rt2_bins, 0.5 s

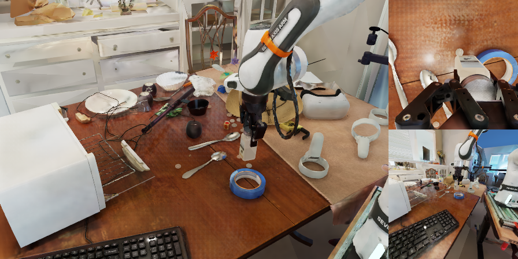R 436 -75 117, -1 2 -100, -86 50 2, 43. Camera 4 642 694, 57 -61 -55, -73 -68 0

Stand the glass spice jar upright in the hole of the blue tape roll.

0 110 155 124 127 127 142 249
